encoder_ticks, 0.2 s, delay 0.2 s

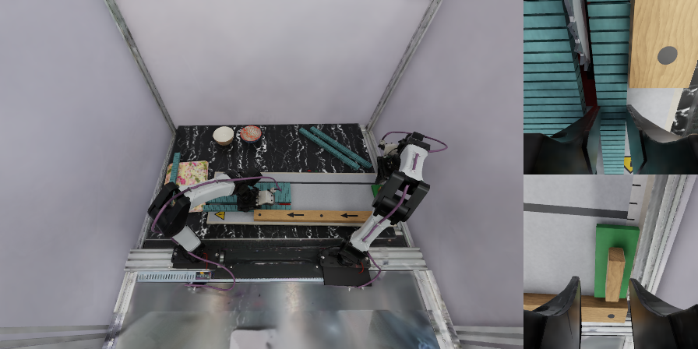R joints -33 105 90 -64 -8 -37, 305 -493 137, 25 1 -97, 10 -99 2, 47. L joints -45 90 58 -46 11 44, 198 101 67, 2 -28 -96, -100 -1 -2, 26. Camera -219 7 979, 54 3 -84, 3 -100 -2
1676,3238,3074,1316,1956,1621,47,1535,3068,2706,1522,2172,2545,26

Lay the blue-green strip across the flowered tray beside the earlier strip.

1831,3362,3180,1431,1836,1543,48,1550,3037,2796,1365,2180,2569,12
